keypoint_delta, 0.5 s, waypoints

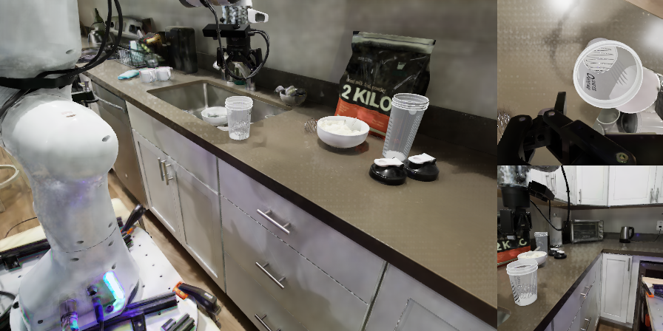R -28 240 943, 3 100 1, -90 2 44, 88. Camera 435, 0 51 86, 100 0 0

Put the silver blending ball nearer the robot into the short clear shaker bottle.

R499498504496502496487497499
